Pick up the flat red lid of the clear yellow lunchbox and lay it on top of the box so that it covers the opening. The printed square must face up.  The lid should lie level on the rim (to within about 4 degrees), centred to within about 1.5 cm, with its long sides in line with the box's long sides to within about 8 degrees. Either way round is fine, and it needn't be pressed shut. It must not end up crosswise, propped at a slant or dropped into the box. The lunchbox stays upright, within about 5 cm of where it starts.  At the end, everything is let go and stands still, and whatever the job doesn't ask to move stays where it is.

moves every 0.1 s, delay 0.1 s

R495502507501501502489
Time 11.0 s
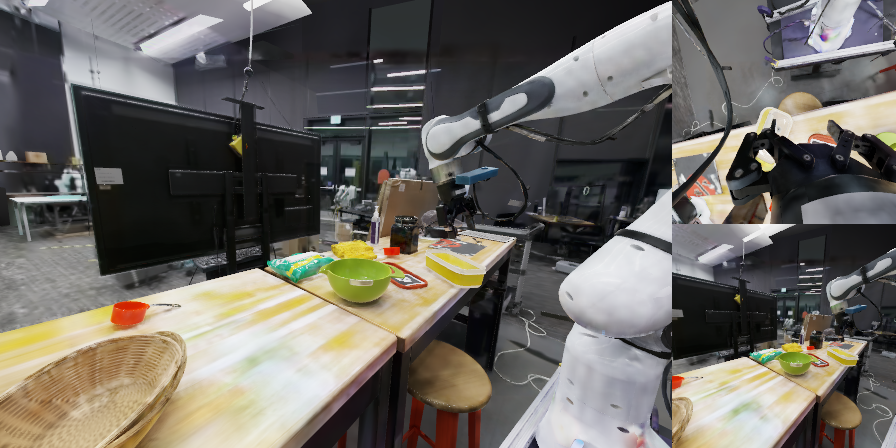C509 R598538432531594488416521450089e629460332

R490504515502501504489
R483508527503502506480
R477511535503503508490
R479510531501504507490
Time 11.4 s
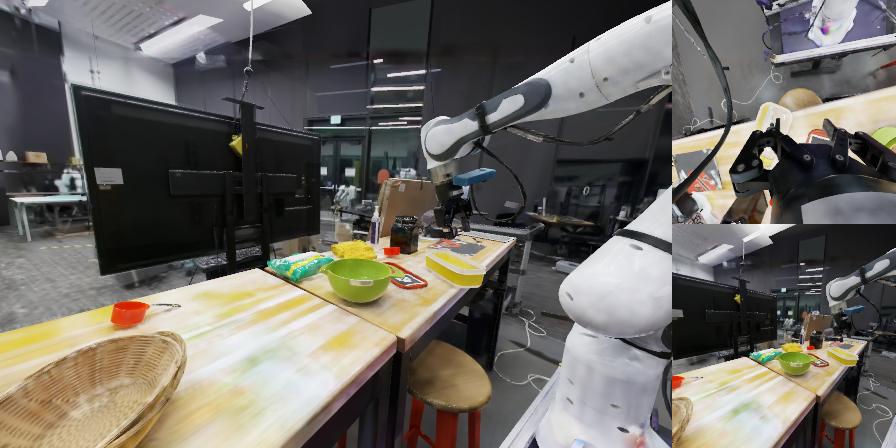C509 R596539436529595491416521450071e628459334

R478513533501504507489
R475515536501504507489
R473517540502504508491
R479512530501504506500
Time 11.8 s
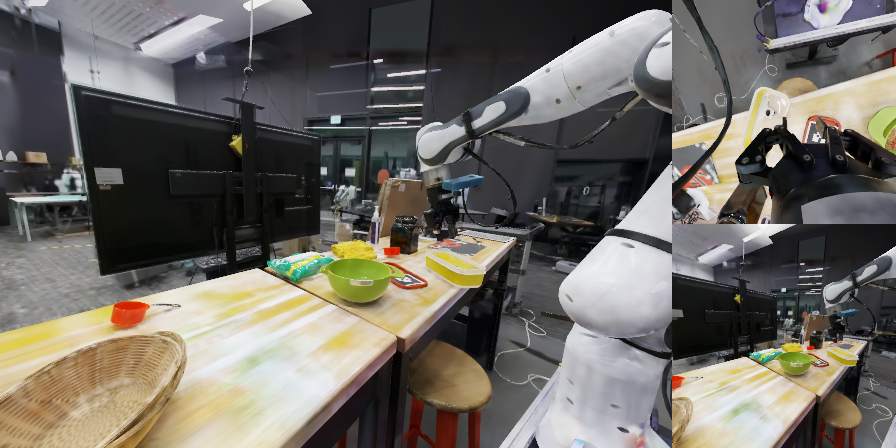C509 R589544446522597493413516452055e624458343

R479515531501504506490
R477517533502504506489
R474520537502504507491
R479516529502503506500
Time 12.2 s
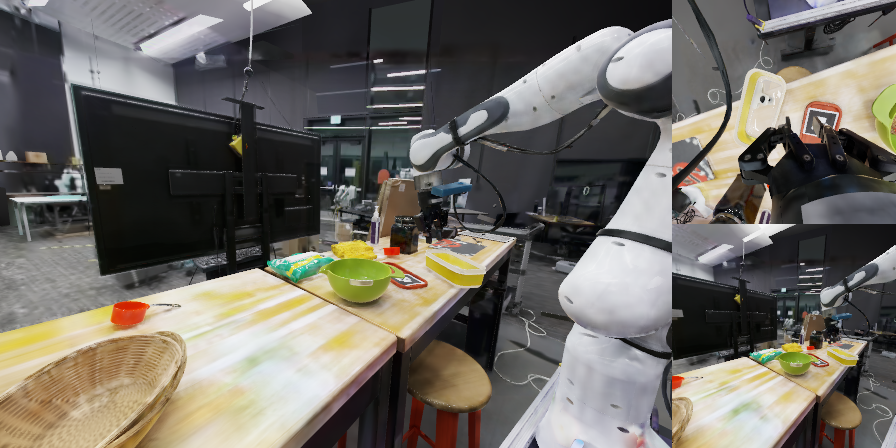C509 R584548454517598494412513454045e621458349

R480519530502504507490
R480521530502504507490
R480521530502504507492
R482522527502504507500
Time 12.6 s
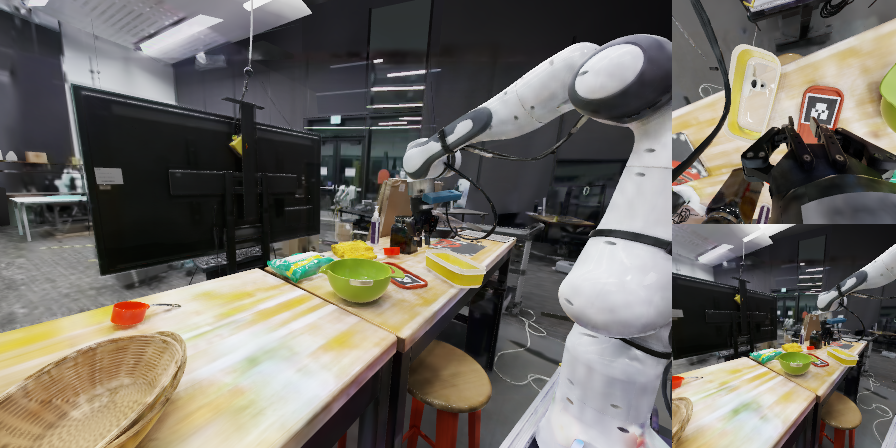C509 R578554462512599496411509456035e617459356

R484520523502503507500
R487517519501503506500
R490514515501503505500
R492509512501502504500
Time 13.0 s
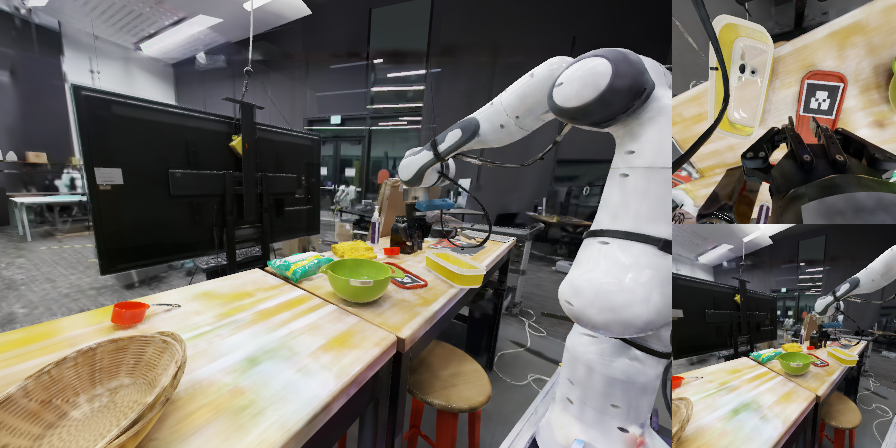C509 R574560468507600497409505459035e615460362

R494508510501502504500
R494507509501502505500
R495508508501502505500
R495509508501501505500
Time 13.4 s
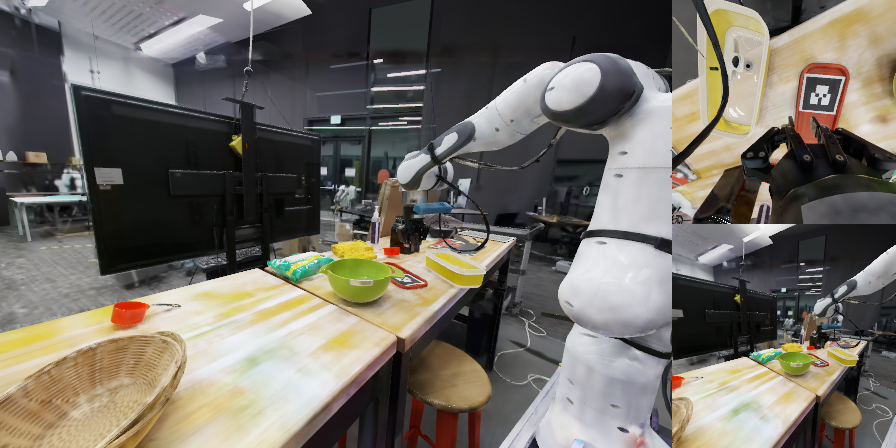C509 R573562470504600498408503460035e614460364

R496510507501501504500
R496509505501500504500
R497506503501500503500
R499504501
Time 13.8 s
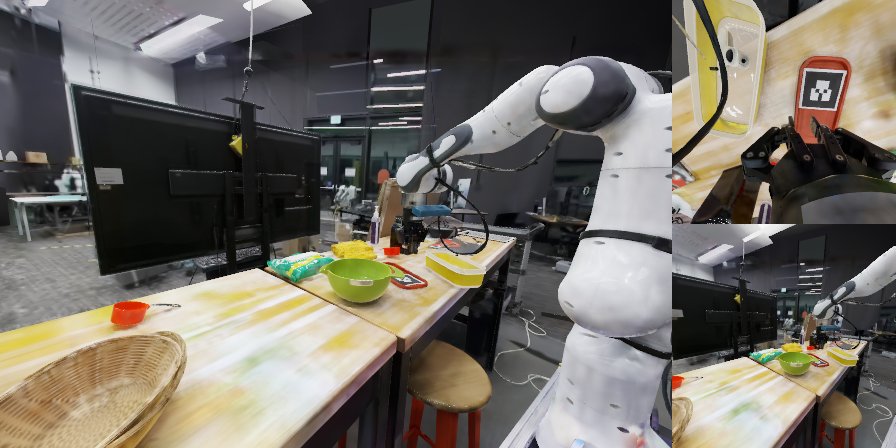C509 R572564472502600499408502461035e613461365

R499503500
R499502500
R500502499
R500503499
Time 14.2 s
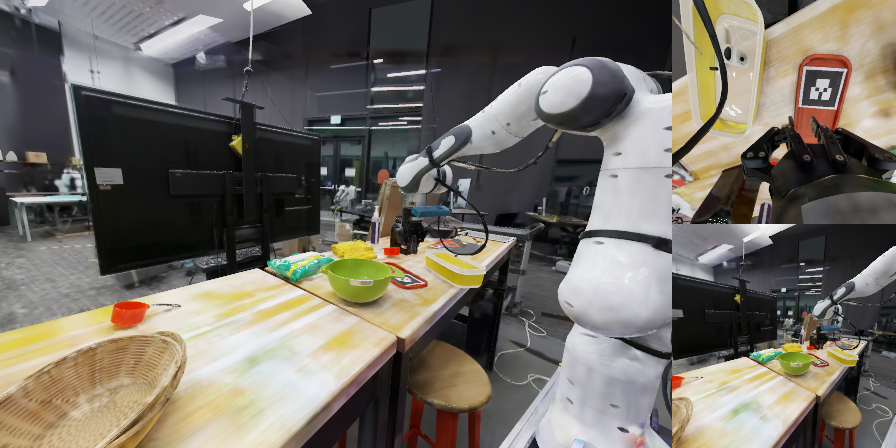C509 R571564472501600500408501462035e613461366

R501502498
R501501498
hold
hold
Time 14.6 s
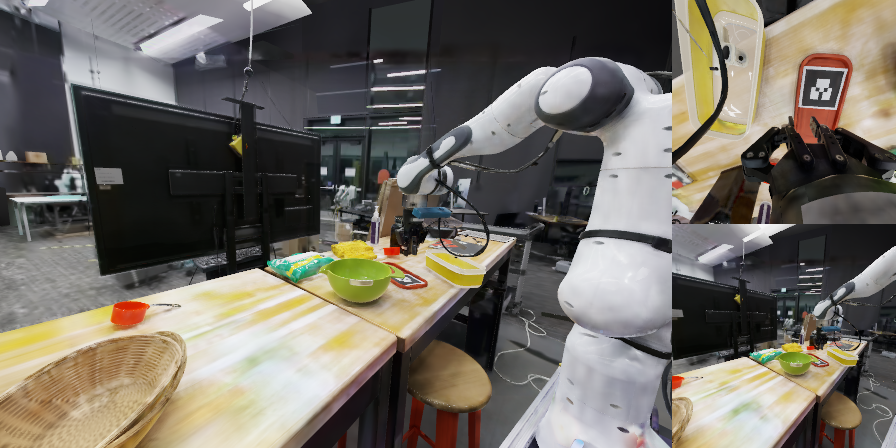C509 R571565472500600500408500461035e613461366

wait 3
R501509498
R502519498500501500500
R502529498499502500500
R502535499499503500500
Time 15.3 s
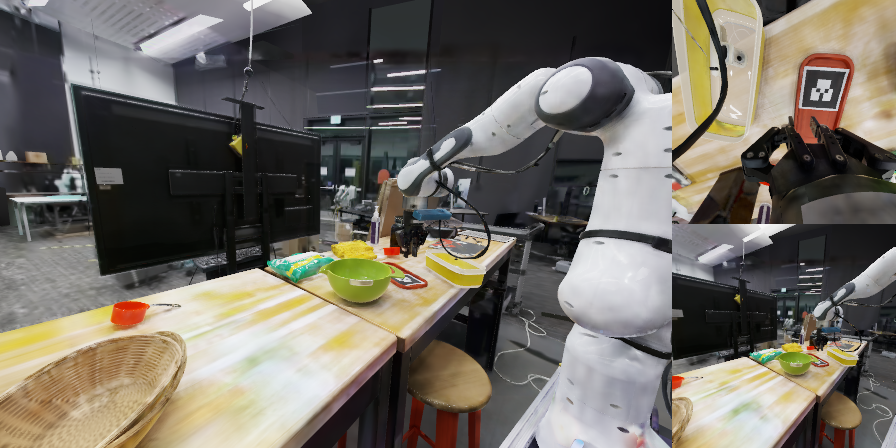C509 R572569471500600500408500461035e613461366

R500536501499504500500
R500535503500504500500
R499530504500504499500
R499526504500504499500
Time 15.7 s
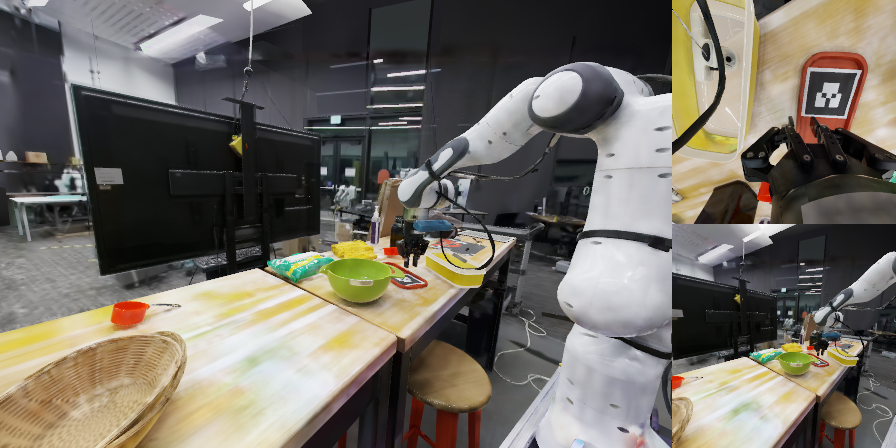C509 R572577471499600500407499463035e612462368

R498520504499504499500
R498516503499503499500
R498511504500503499465
R498508504500503500465
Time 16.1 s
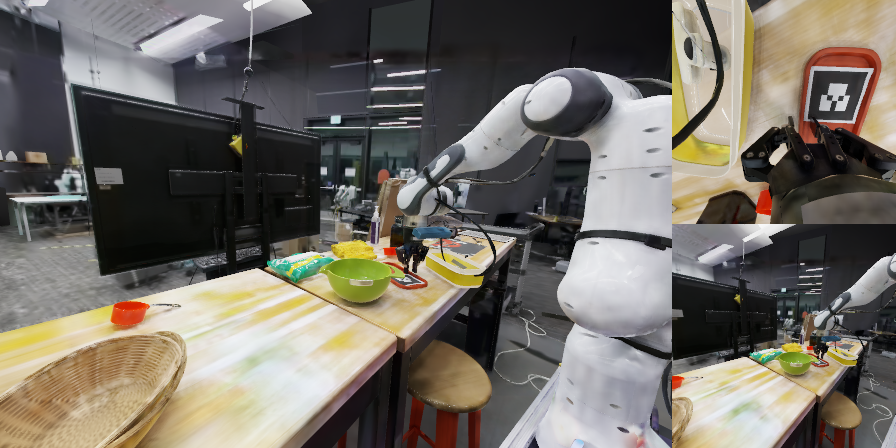C509 R572582471499600500407499464034e611463371

R498506503500503500467
R498505503499502499477
R499504503499502499487
R499503503499502499489
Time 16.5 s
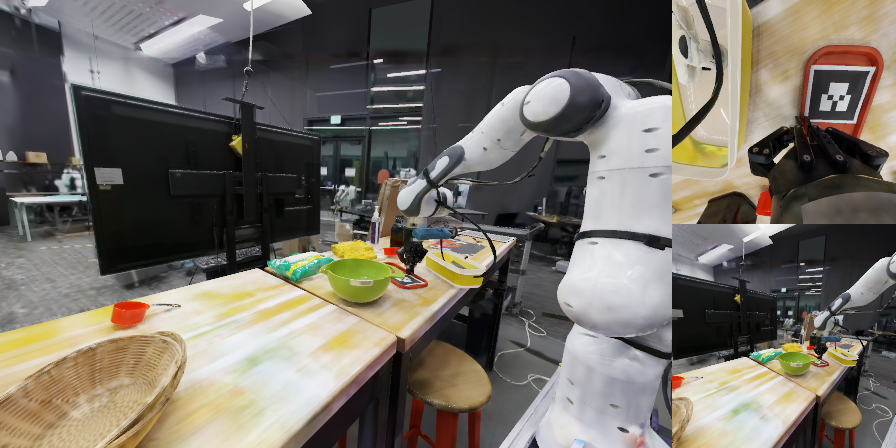C509 R572583471499600500407499464011e611463371

R499496503499502499489
R499488503499502499489
R500477503
R502467502
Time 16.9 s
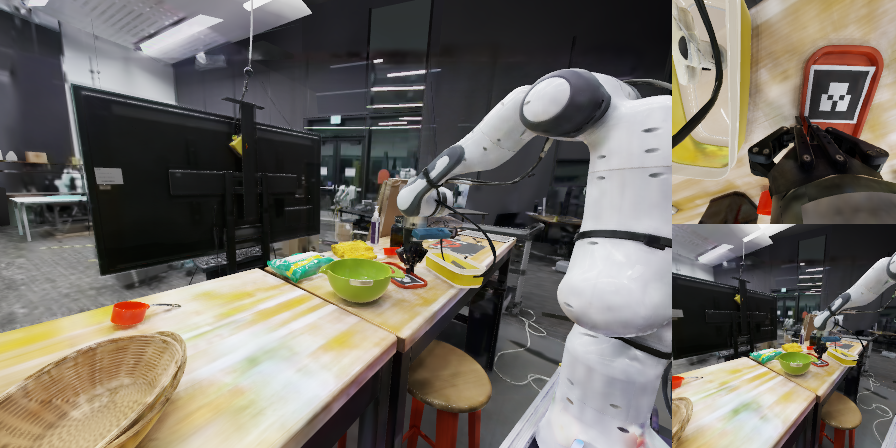C509 R572582471499600500406499465010e611463371

R508454499
R513444497
R524436495499502498490
R534433494499504498490
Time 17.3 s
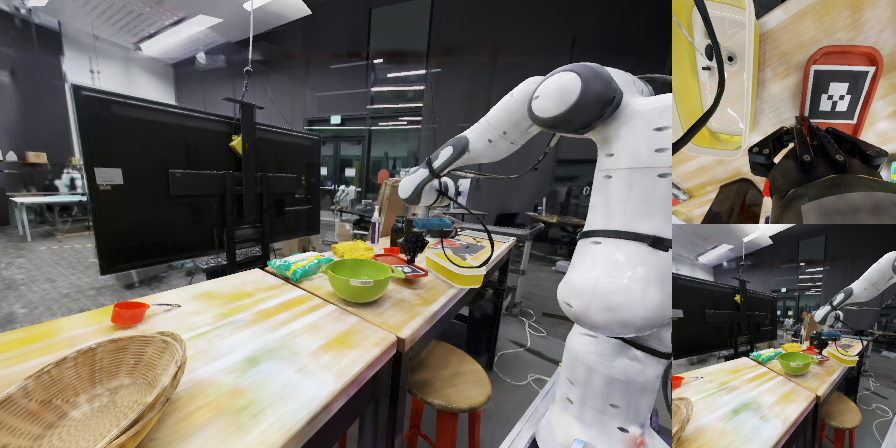C509 R574570472498600500406498467010e614461366

R548438493499505498490
R559444492499506497490
R561459491499505497490
R556472491499504497490
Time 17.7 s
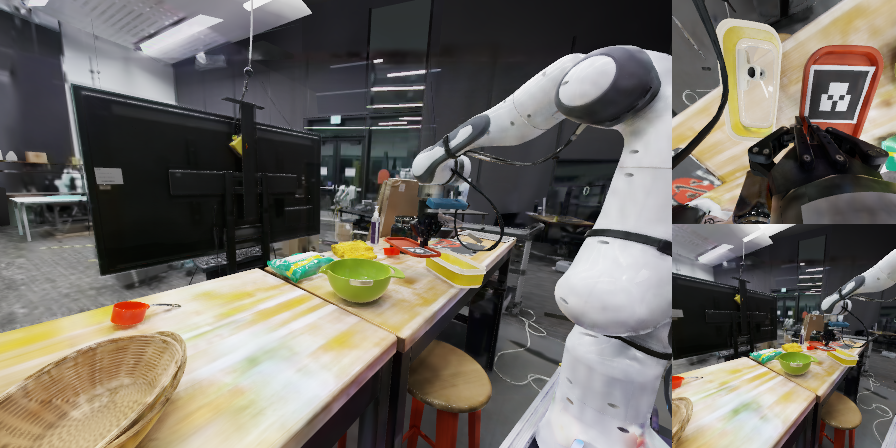C509 R588554472497600501403497475010e619459358

R546483491499503496490
R538492491498503496490
R531496490498502496490
R527498491498501496490
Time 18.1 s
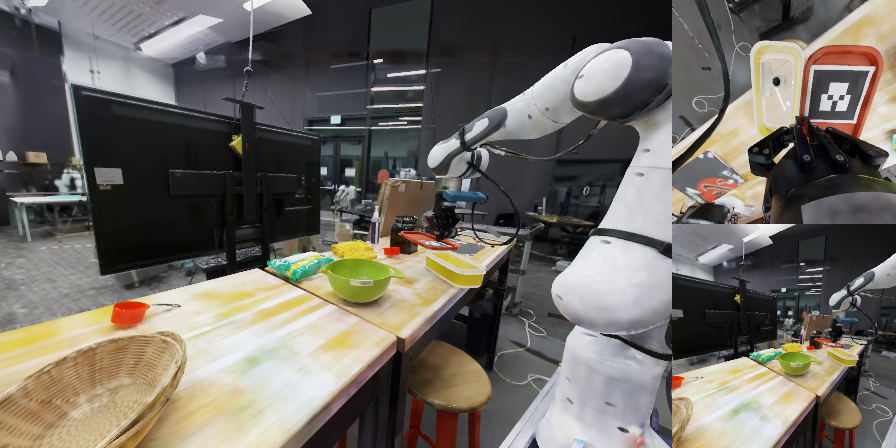C509 R598551472497600501402497480010e622459355

R525497491499501496490
R520496491499500497490
R518496491499500497490
R516496492499500497490
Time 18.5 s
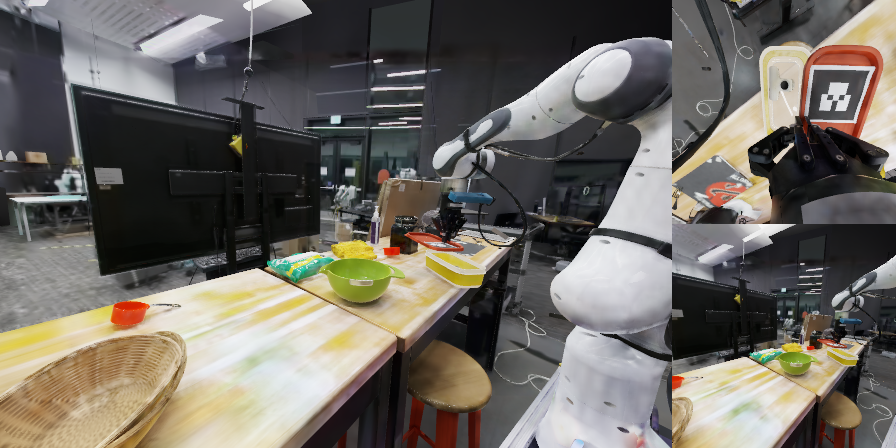C509 R603551471497600500401497483010e623459354

R516496492499500497490
R517496492499500497490
R517497492500500497490
R514496493500499497490
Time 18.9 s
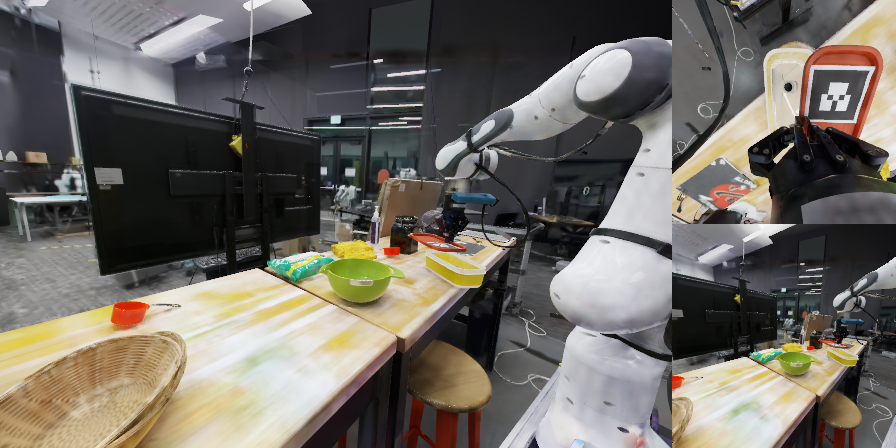C509 R607552471497600500401497486010e623458354

R511496493500499497490
R509495494500498496490
R508495495500498496490
R508495495500498497490
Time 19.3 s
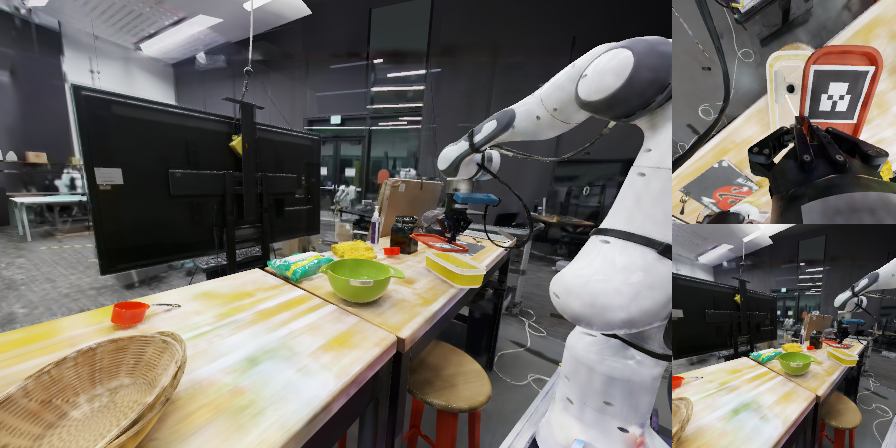C509 R608552470497600500401497486010e623458353

R507495495500498497490
R506495495
R504496495
R502498496
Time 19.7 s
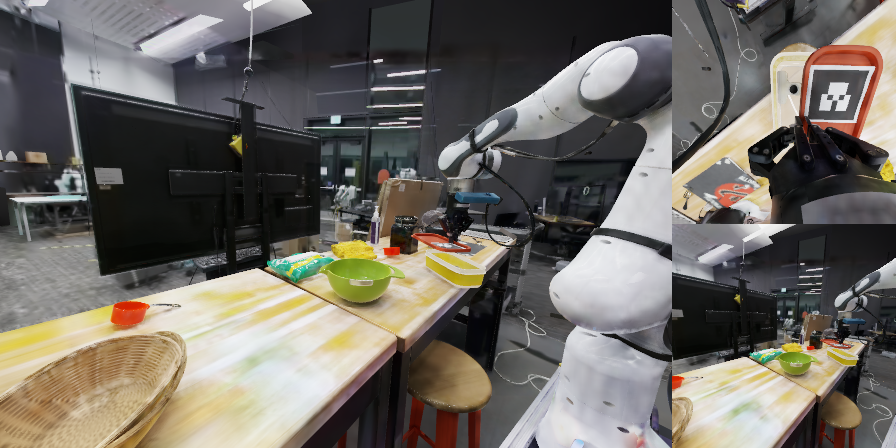C509 R609551470499600500401499485010e624458352

R500499498
hold
hold
hold
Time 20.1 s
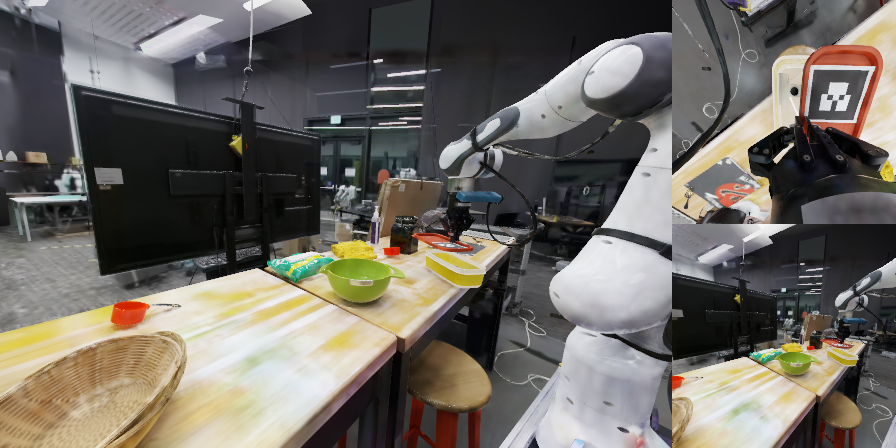C509 R610551469499600500401499484010e624458351

hold
R507502502
R514504502
R525508503
R533512504
R533517505501499500490
R529521507
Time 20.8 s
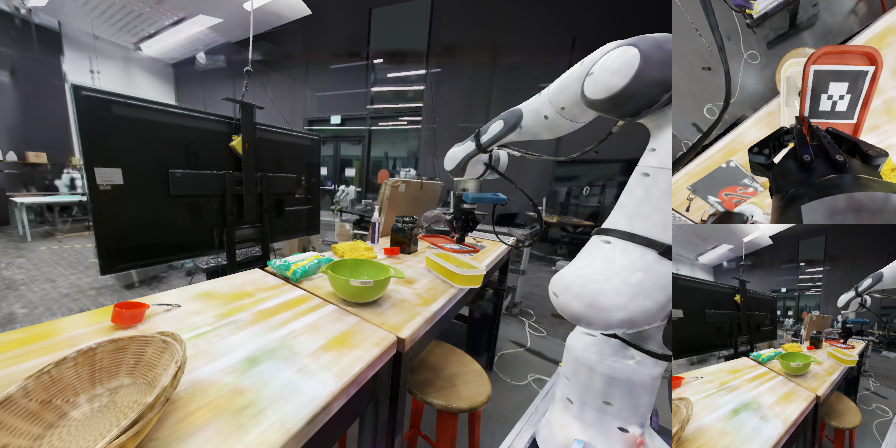C509 R616552468499600499401499484010e625458352

R520524509
R514525510
R508523510
R505521510
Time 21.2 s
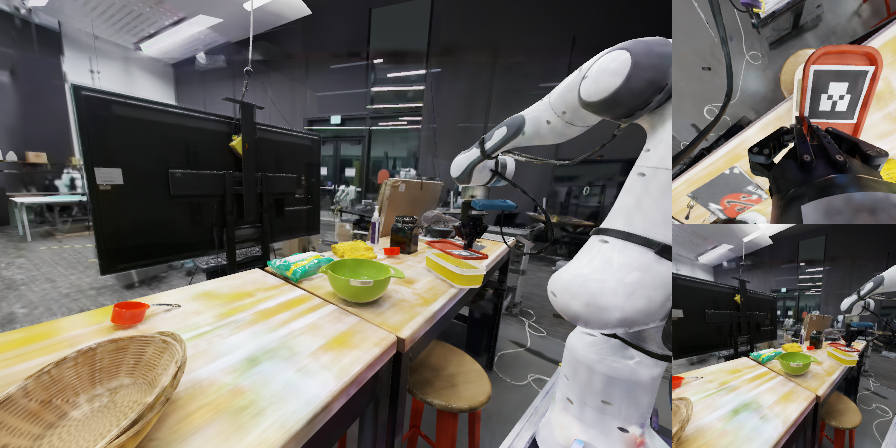C509 R623559468499600498401499483010e625458353

R504518510
R503517510
R503515509
R503513509
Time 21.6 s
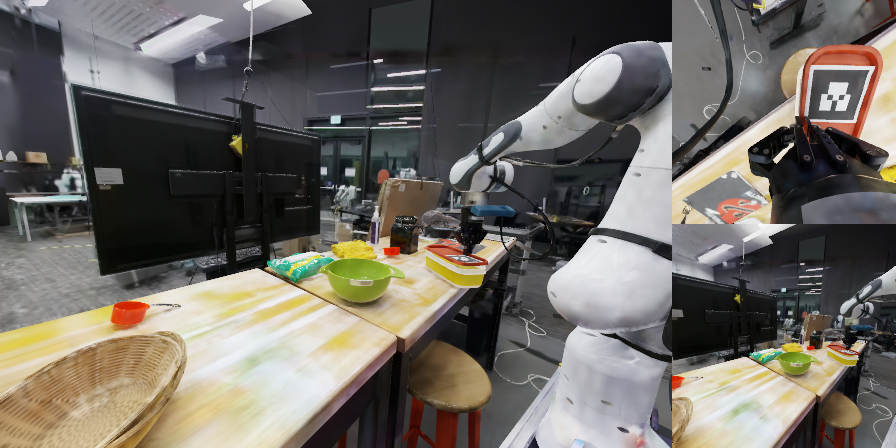C509 R623563468500600498402500483010e625459355

R503511509
R503510509
R503508509
R502507509
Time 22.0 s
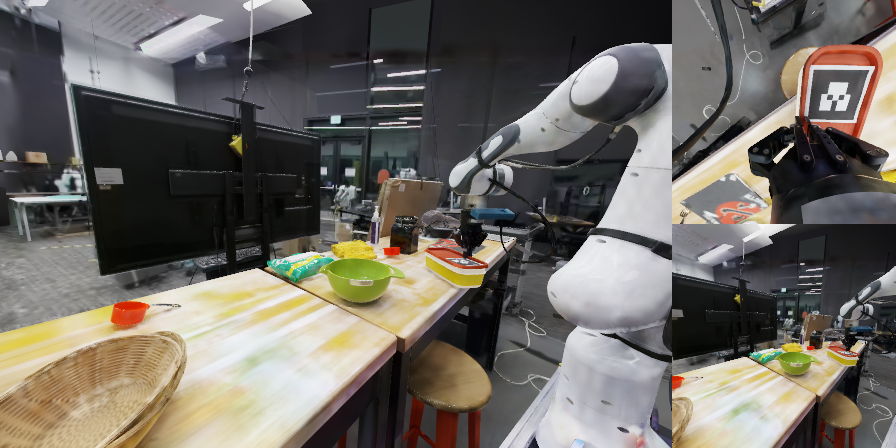C509 R623565468500600498402500482010e624459355

R502507508502500501516
R502507508502500501516
R502506508502500501538
R502505508502501501530
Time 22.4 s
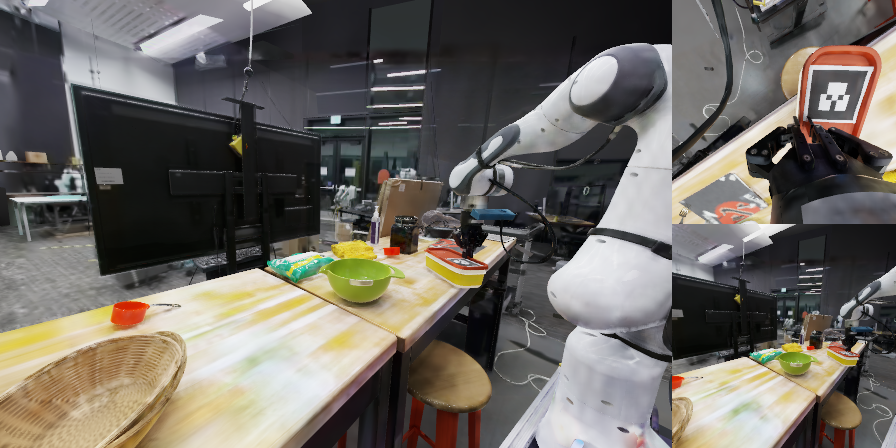C509 R623565468500600498402500482023e624459355

R501502507502501501540
R500497505501501501534
R499488503500500501540
R498479502500500501533
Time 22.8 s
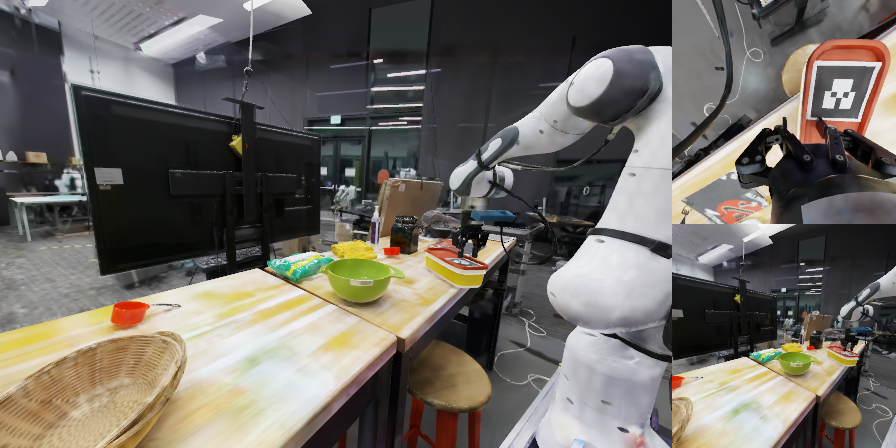C509 R624566470500600500402500482060e624459356

R498465502500500501523
R498454499499500501514
R498447497499500501505
R497444496
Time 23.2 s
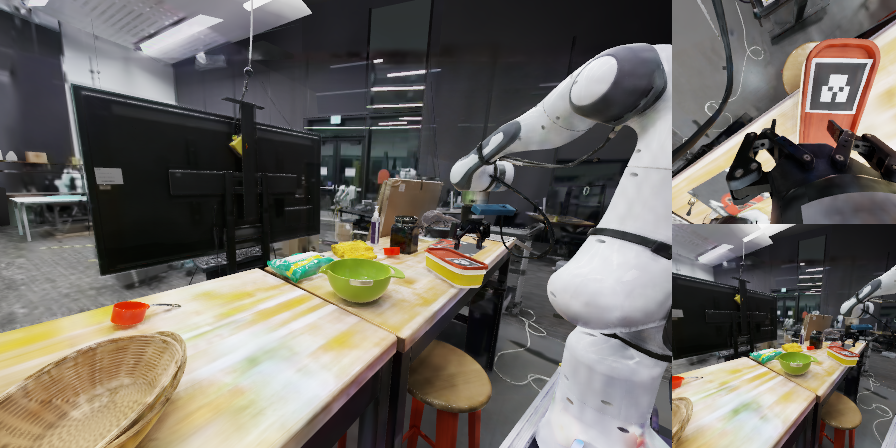C509 R624559471500600501402500482088e625459355

R496451495
R496458494
R496472494
R497483495
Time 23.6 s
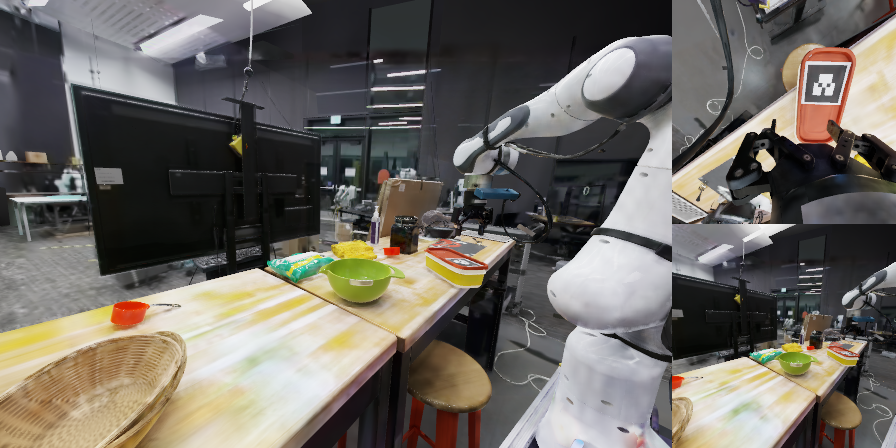C509 R624546472499600502402499482088e626458351

R497490495
R497493495
R497493495
R497493495
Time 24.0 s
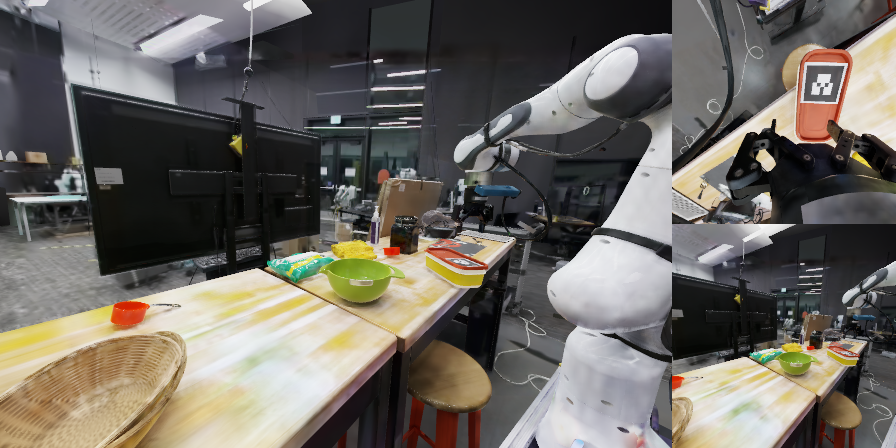C509 R624545471499600502402499482088e626458351

R497493497
R498495498
R499497499
hold
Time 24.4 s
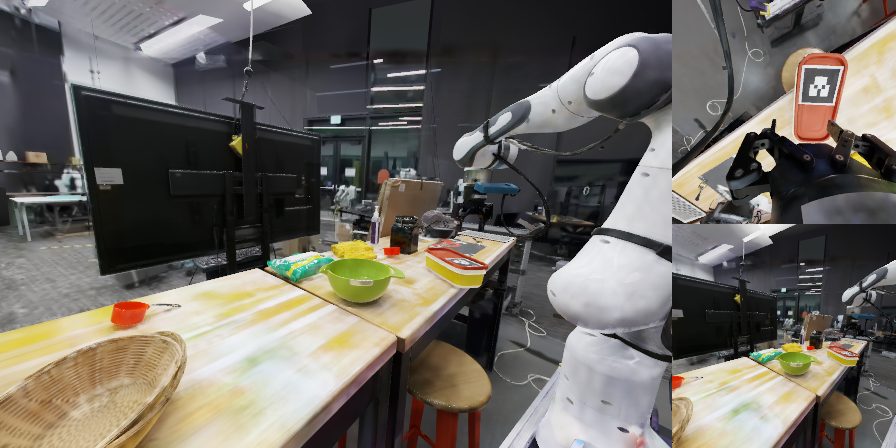C509 R623543470499600500402499482088e626458351

hold
hold
hold
hold
hold
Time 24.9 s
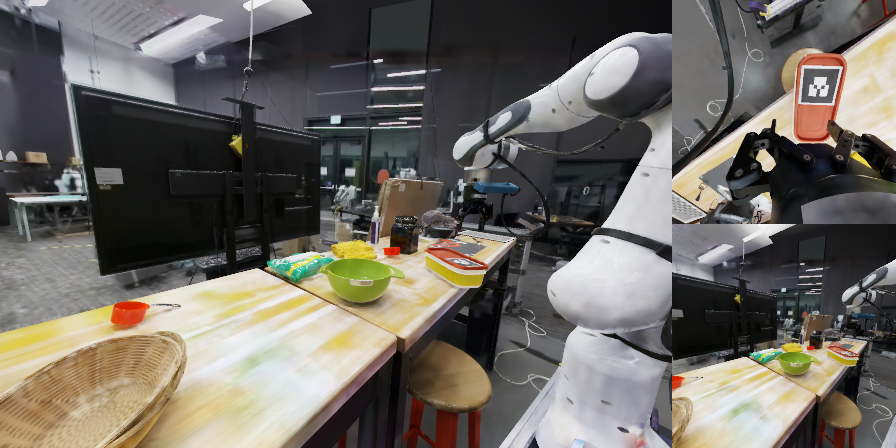C509 R623543470499600500402499482088e626458351

hold
hold
hold
hold
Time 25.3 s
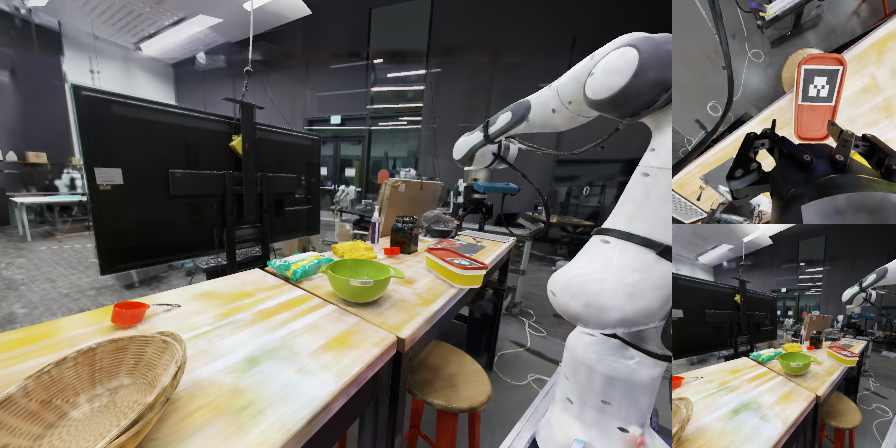C509 R623543470499600500402499482088e626458351

hold
hold
hold
hold
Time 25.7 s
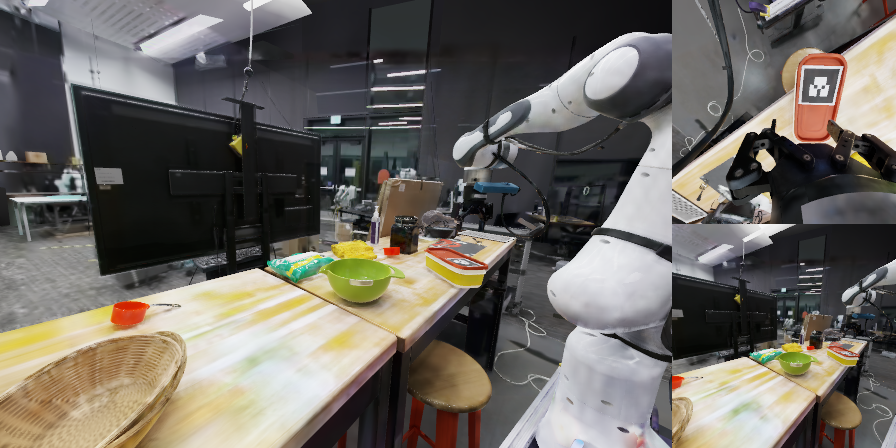C509 R623543470499600500402499482088e626458351

done
